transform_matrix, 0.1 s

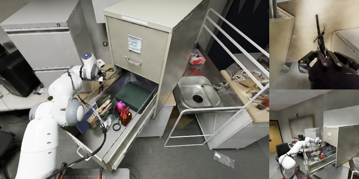R 866 -30 181, 34 -3 -94, 7 100 0, 24. Camera 8 -340 1006, 66 1 -75, 0 -100 0
matrix: -0.936 0.072 0.344 0.866 0.067 0.997 -0.028 -0.030 -0.345 -0.003 -0.939 0.181; gripper: 0.024

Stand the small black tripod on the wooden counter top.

matrix: -0.938 0.077 0.338 0.864 0.071 0.997 -0.029 -0.031 -0.339 -0.003 -0.941 0.178; gripper: 0.005
